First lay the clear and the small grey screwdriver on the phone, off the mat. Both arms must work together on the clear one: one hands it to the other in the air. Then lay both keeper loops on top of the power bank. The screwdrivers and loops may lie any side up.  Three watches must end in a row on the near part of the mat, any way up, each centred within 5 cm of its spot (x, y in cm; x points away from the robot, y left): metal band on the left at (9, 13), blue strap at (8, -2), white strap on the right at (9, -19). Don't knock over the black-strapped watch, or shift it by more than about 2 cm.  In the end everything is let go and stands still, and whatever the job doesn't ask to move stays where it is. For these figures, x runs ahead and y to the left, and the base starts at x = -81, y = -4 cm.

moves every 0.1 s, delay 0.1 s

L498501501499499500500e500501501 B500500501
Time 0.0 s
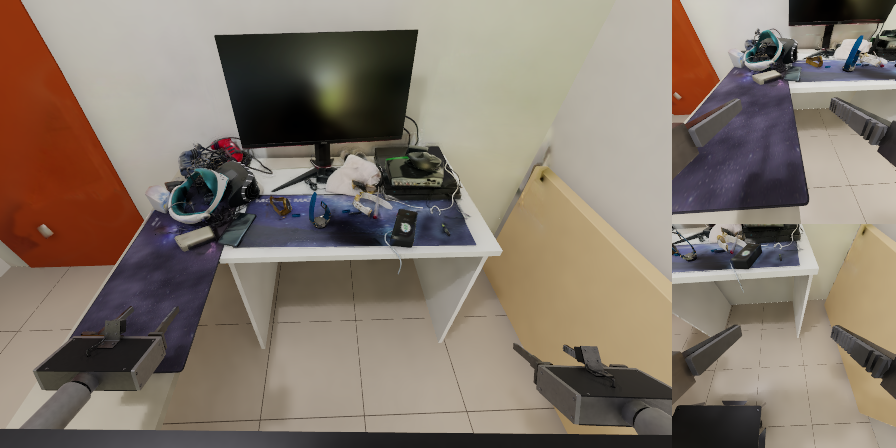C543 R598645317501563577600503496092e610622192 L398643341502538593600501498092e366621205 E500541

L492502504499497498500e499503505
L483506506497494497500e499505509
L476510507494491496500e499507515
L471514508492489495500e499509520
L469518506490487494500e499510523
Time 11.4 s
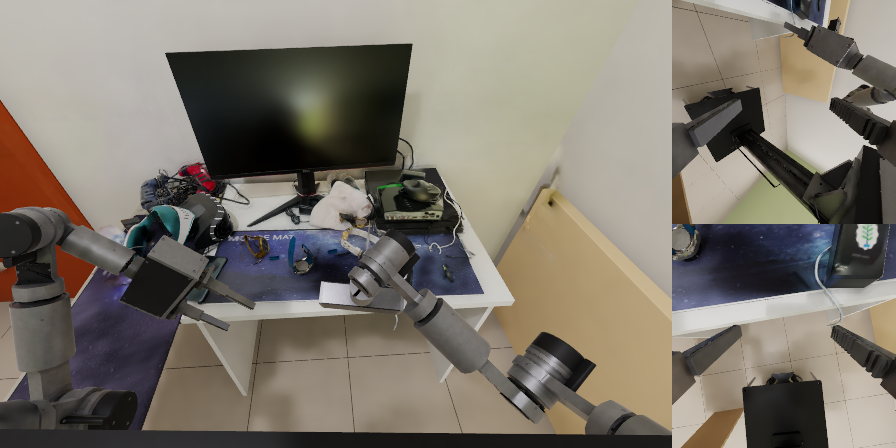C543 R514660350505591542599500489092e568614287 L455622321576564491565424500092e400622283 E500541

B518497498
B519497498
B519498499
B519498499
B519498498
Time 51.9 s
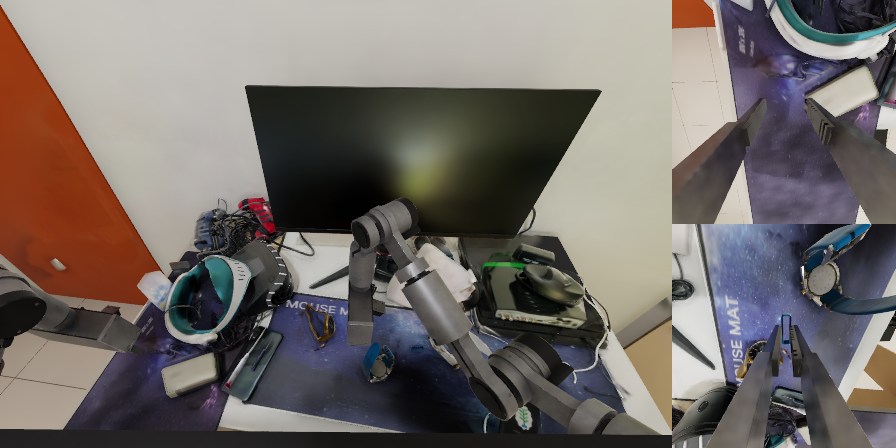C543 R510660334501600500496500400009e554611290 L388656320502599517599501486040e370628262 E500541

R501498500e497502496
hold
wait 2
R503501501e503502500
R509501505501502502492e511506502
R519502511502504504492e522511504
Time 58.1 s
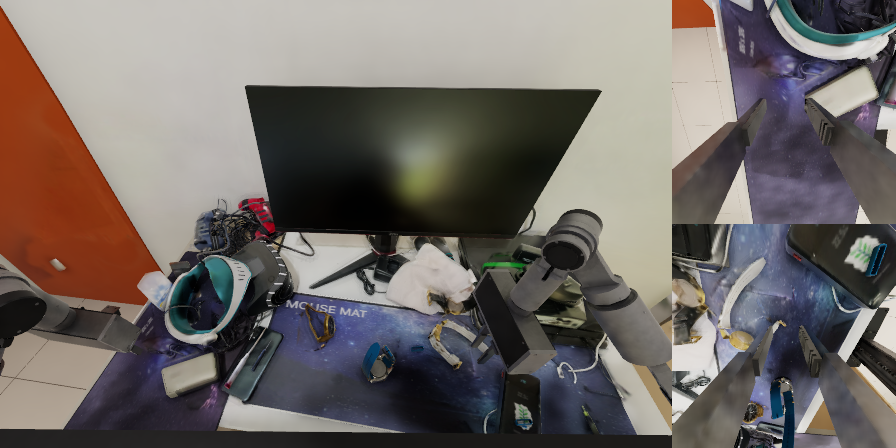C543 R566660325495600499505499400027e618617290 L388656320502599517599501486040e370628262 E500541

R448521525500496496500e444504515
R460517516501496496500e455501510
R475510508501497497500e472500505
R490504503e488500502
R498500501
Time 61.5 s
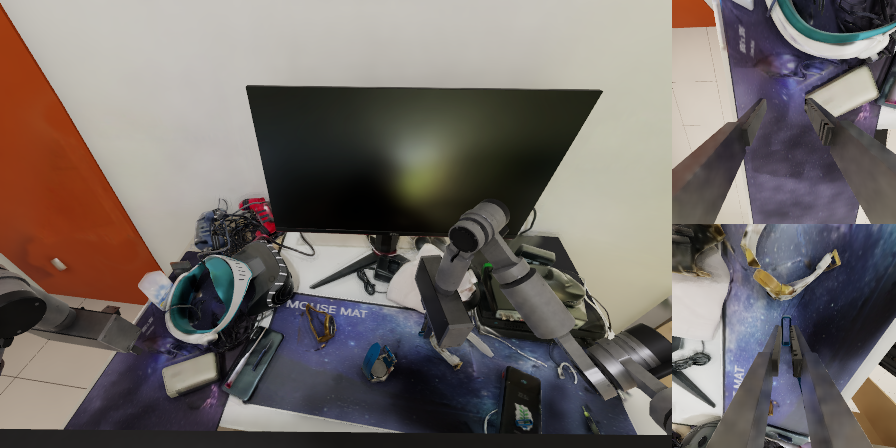C543 R549661334501600500510500401009e597617297 L388656320502599517599501486040e370628262 E500541

R499497500
hold
hold
R506501498500498501492e507502498
R521505495500493502492e523506492
R540509490500488503492e543509483
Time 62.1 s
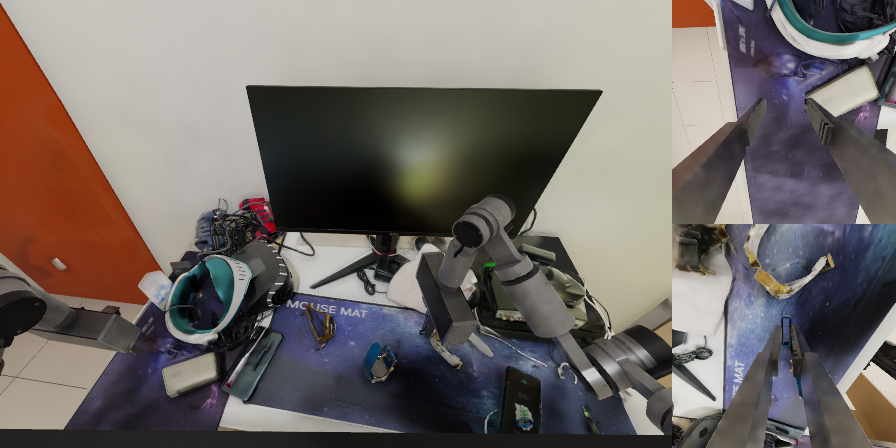C543 R551660333499600500516500401009e601617294 L388656320502599517599501486040e370628262 E500541

R556511481501483503492e559510473
R567511471501479501493e569507463
R571509462501477499493e571500456
R567505456501477498493e567494452
R558502454500478497493e557489454
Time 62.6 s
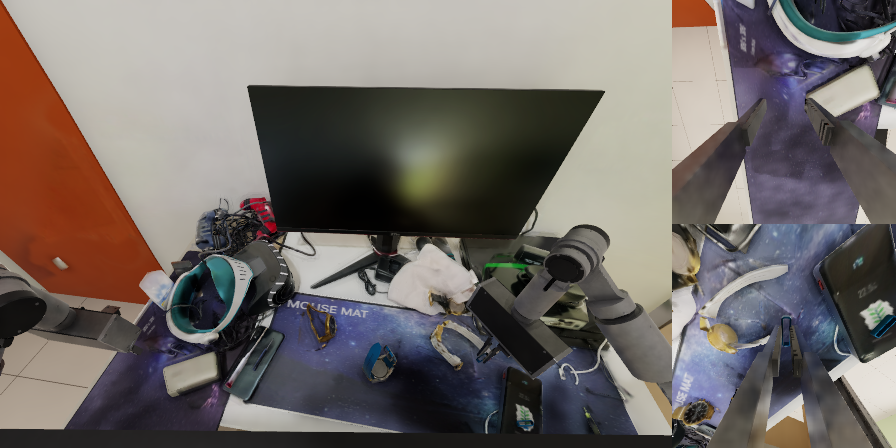C543 R584665317497600501553502416009e630619279 L388656320502599517599501486040e370628262 E500541

R544500460499482497493e542487463
R527499474499489497492e525490477
R510500490499496499492e509496492
R502500499
R500500500
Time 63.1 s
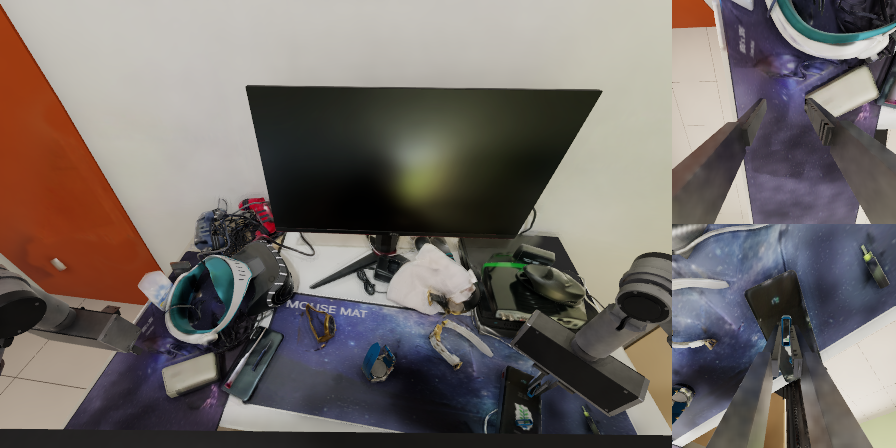C543 R597664306501600499568499426009e645615266 L388656320502599517599501486040e370628262 E500541

hold
hold
R499506500
R498512500
R499515499
R499509499
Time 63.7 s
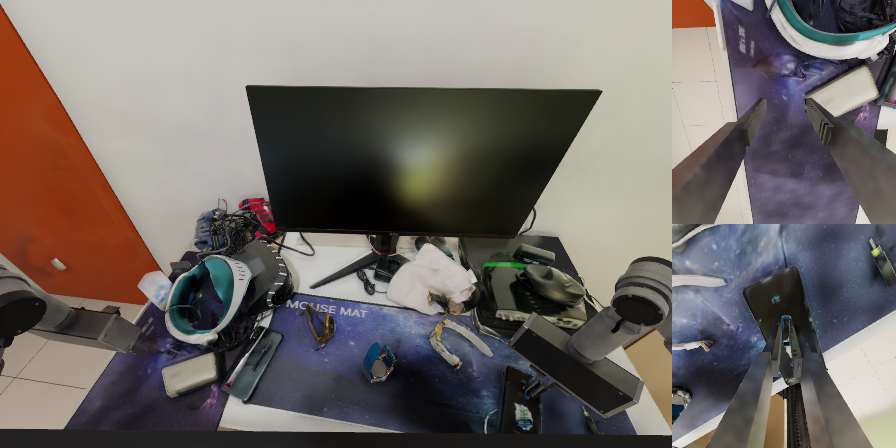C543 R596668306500600499568500427009e645616265 L388656320502599517599501486040e370628262 E500541

R499509499
R499512500501500499492
R499511500
R499505499
hold
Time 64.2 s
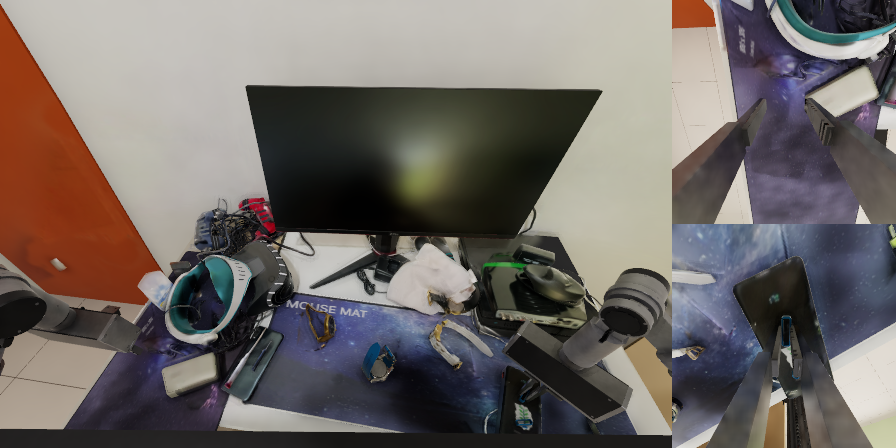C543 R596673306501600500568499426009e645617263 L388656320502599517599501486040e370628262 E500541

R500500500500500500514
R500500500500500500514
R500501500500500500509
hold
hold
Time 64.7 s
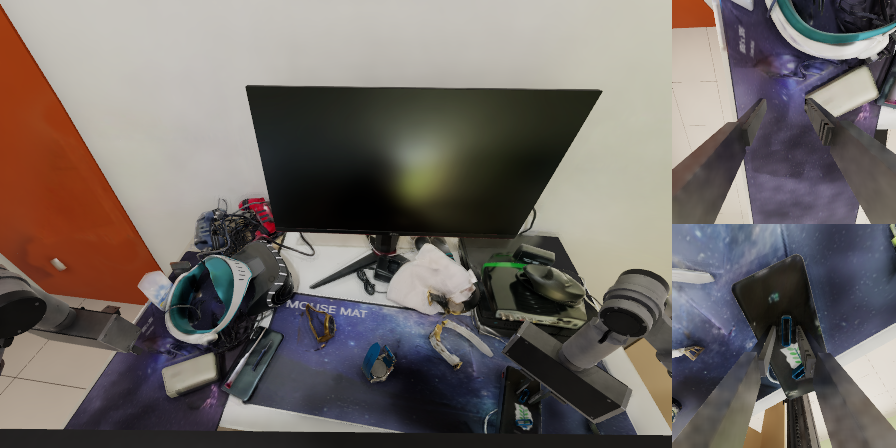C543 R596673306501600500568499426022e644616264 L388656320502599517599501486040e370628262 E500541

hold
R500491500
R500482500
R501473508500500500513
R502466514500500500513
R502465519500500500505
R502467521
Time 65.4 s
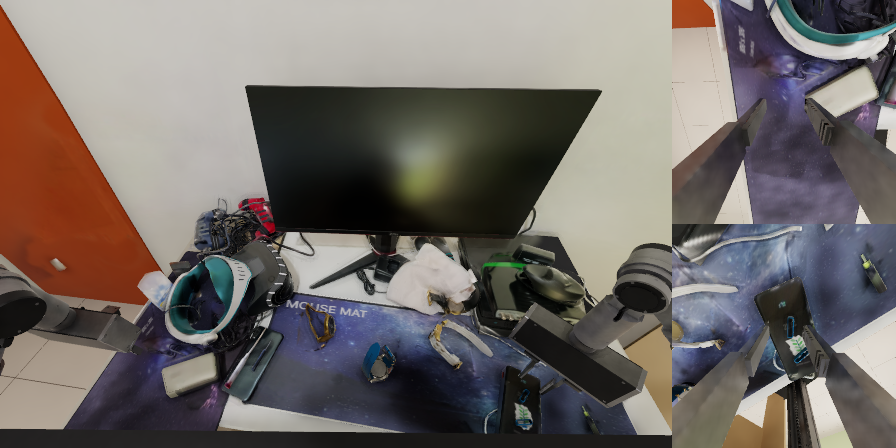C543 R597659310501600500568499426035e643614272 L388656320502599517599501486040e370628262 E500541

R501475517
R500483512
R500492506
R500498502
hold
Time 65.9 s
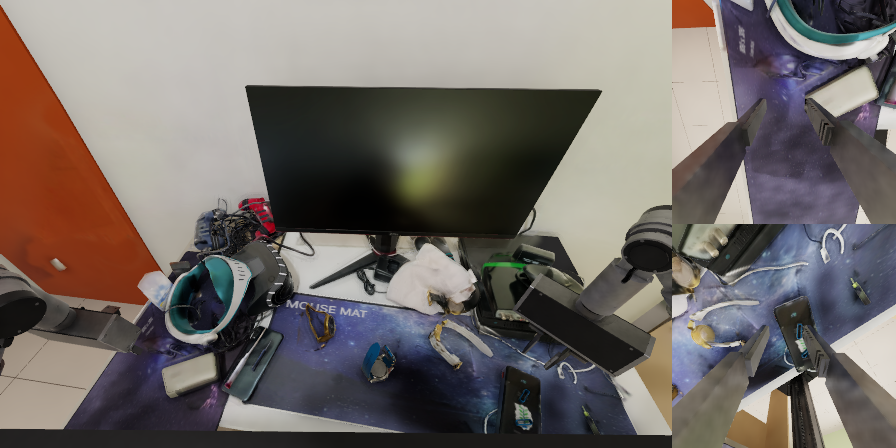C543 R597651316501600500567499426035e639611280 L388656320502599517599501486040e370628262 E500541

hold
R496503503e497502501
R486509511502497499500e487506508
R472517519504494496500e474511515
R459522526506491494500e462513521
R451522530509489493500e454513522
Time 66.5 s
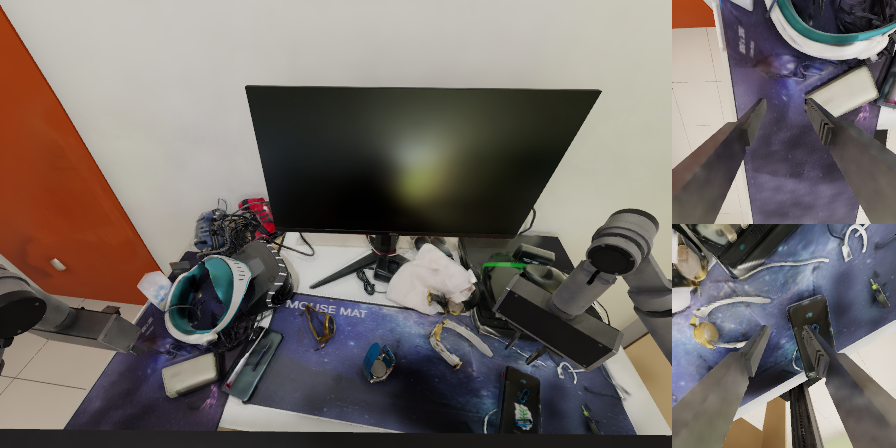C543 R587657323506600505573499432035e630614285 L388656320502599517599501486040e370628262 E500541

R446519530511487492500e450512520
R445513528511486492500e448510518
R449507524511488492500e453506514
R458503518510490494500e463504510
R474500511507493497500e478502505
